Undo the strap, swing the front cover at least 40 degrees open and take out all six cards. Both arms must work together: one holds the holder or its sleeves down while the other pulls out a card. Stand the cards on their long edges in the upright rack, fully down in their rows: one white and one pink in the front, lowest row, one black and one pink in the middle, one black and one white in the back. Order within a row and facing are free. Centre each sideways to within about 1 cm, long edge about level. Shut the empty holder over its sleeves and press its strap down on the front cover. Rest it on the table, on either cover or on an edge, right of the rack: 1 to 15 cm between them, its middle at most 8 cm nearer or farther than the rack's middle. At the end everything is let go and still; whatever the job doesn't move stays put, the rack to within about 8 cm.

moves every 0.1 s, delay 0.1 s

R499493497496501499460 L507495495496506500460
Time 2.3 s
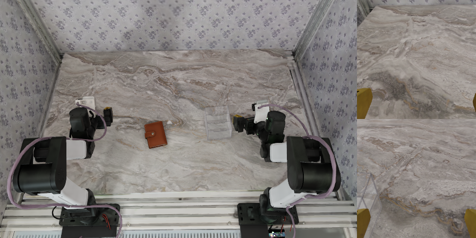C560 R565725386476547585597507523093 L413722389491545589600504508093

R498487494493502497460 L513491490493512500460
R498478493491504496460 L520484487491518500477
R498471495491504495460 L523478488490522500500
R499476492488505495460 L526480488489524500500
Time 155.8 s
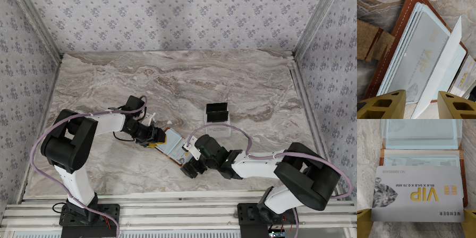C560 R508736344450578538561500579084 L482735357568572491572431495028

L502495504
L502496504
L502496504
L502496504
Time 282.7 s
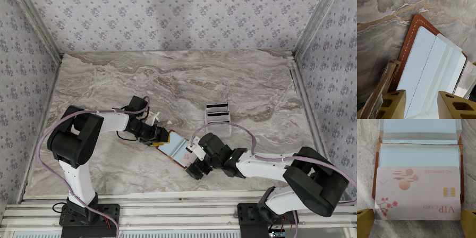C560 R513736342454582534560501580084 L486737359572569490568427490028

L494510494498500504500
R500503500 L494510494498500504500
R500506501 L494510494498500504500
R500508501 L494511494498500504500
R498504503 L494511494498500504500
R496500503 L494510494498500504500
R497499502 L494510494498500504500
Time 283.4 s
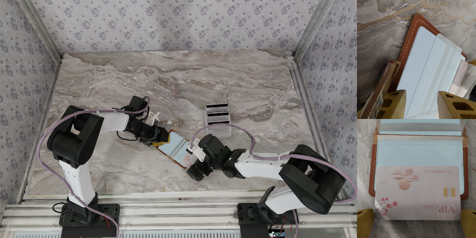C560 R514739341456583533560501580084 L486737359572569490568427490028

R498500502 L494510494498500504500
R498500502 L494511494498500504500
R498500502 L494511494498500504500
R498500501 L494510494498500504500
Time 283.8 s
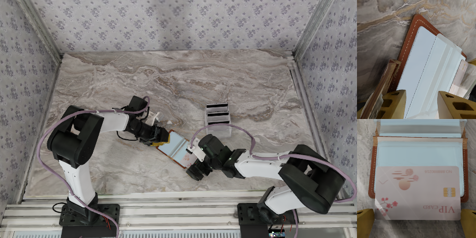C560 R513739341455583533560501580084 L486737359572569490568427490028

L494510494498500504500
L494511494498500504500
L494510494498500504500
L494511494498500504500
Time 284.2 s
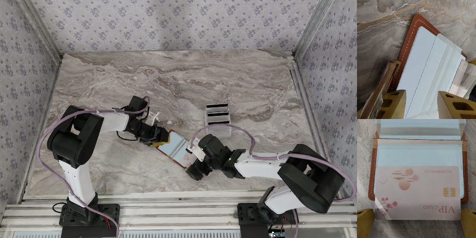C560 R513739342454582534560501580084 L486737359572569490568427490028

L494510494498500504500
L494511494498500504500
L494511494498500504500
R501500501500500500514 L494510494498500504500
R501500501500500500508 L494510494498500504500
R500500500500500500505 L494511494498500504500
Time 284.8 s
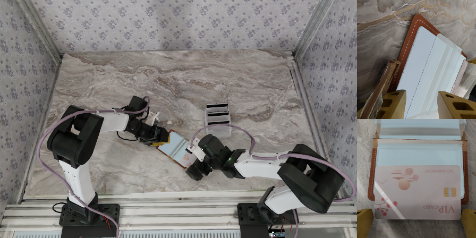C560 R513739342454582534560501580087 L486737359572569490568427490028

R499498500 L494511494498500504500
R499497501 L494511494498500504500
R499497501 L494510494498500504500
R498499501 L494511494498500504500
R498500501 L494510494498500504500
L494511494498500504500
L494511494498500504500
L494511494498500504500
L494510494498500504500
L494511494498500504500
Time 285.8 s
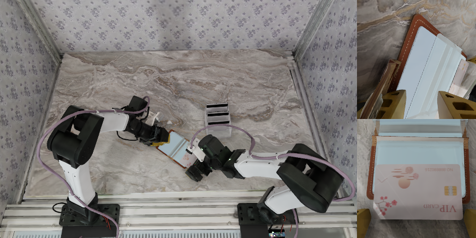C560 R513739342455583533560501580092 L486737359572569490568427490028

L494511494498500504500
L494510494498500504500
L494511494498500504500
L494511494498500504500
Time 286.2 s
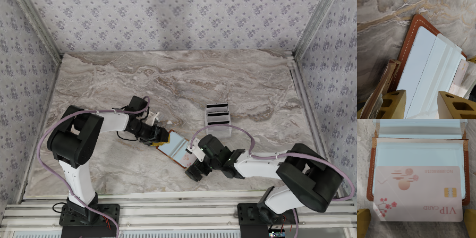C560 R513739342454582534560501580092 L486737359572569490568427490028

L494510494498500504500
L494511494498500504500
L494511494498500504500
L494511494498500504500
R500501499500500499495 L494510494498500504500
R501501499500500499495 L494511494498500504500
R501500500500500500494 L494511494498500504500
R501500500500500500494 L494511494498500504500
R501500500500500500494 L494511494498500504500
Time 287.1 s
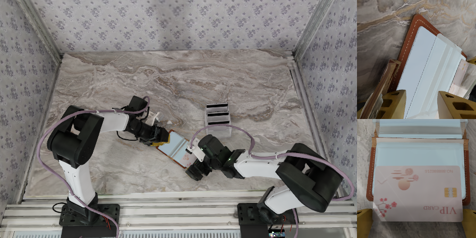C560 R513739342454582533560501580085 L486737359572569490568427490028

R500500500500500500494 L494510494498500504500
R500500500500500500495 L494510494498500504500
R500500500500500500495 L494511494498500504500
R500500500500500500507 L494510494498500504500
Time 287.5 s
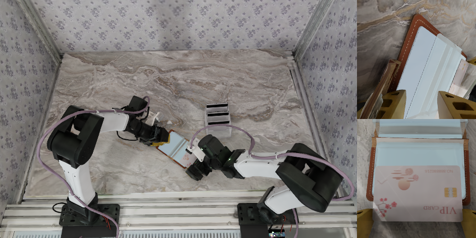C560 R513739342454582533560501580084 L486737359572569490568427490028

L494511494498500504500
L494511494498500504500
L494511494498500504500
R500493500 L497499492498500504500
R500487500 L499488490498500504500
R500487500 L499488490498500504500
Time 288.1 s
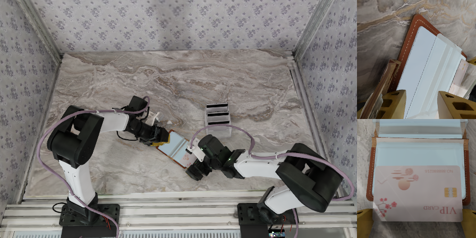C560 R513739342455583533560501580084 L486737359572569490568428490028

R499488501 L499488492499500504500
R498490502 L499488493
R497490503 L499488494
R496490503 L500488494
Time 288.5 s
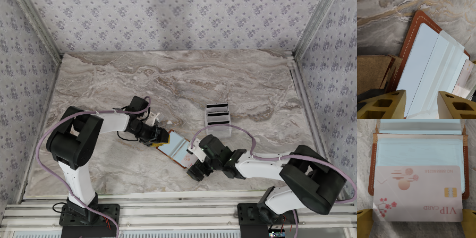C560 R514739341455583533560501580084 L486737358570571491570430490028

R496489503 L500488494
R495490504 L501489496
R496492503 L502491498
R498497501 L502495500
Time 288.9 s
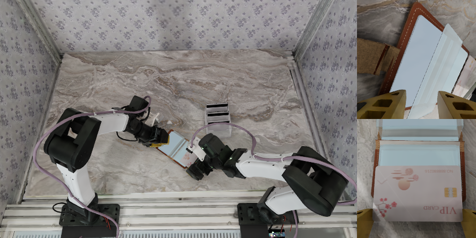C560 R513737342455583533560501580084 L485736357568572490572431491028

L502497501
L502497501
L502497502
L502497502
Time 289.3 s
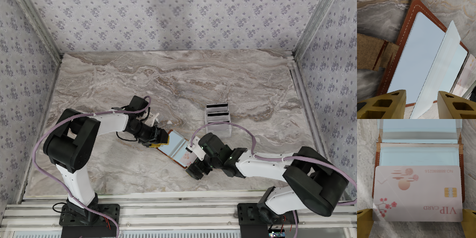C560 R513736342455583533560501580084 L485735356568573489572431491028

L502497502
L502497502
L502497502
L502497502
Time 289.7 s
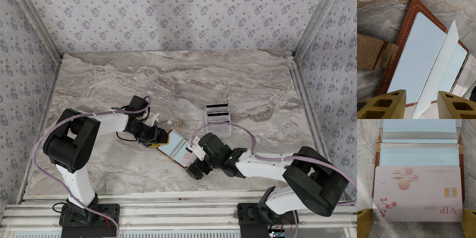C560 R513736342455583533560501580084 L485735356568572489572431491028

L502497502
L502498501
L502498501
hold
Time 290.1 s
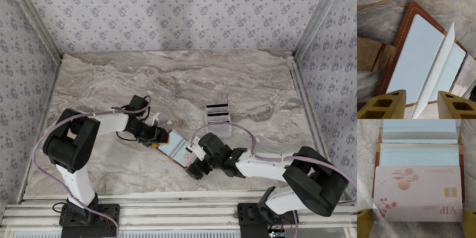C560 R513736342455583533560501580084 L485735357568572490572431491028

hold
hold
hold
hold
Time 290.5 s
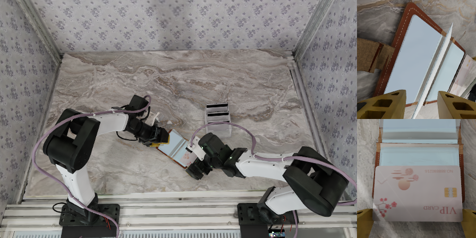C560 R513736342455583533560501580084 L486735357569572490571430491028

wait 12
R499498502501500501500 L508492495500499500515
R497497504502500503500 L517484491500498500515
R496496506503500505500 L523482489500498500508
R495495506504500506500 L523484491
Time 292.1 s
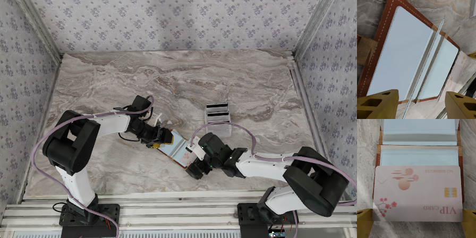C560 R512736342454582534560501580084 L489732354569571488570430491042

R496497506504500506500 L521491495501496501500
R497498504504499505500 L521493498502496502500
R496494504502499504500 L515495504504496501500
R494490504501499503500 L508495510505495501500
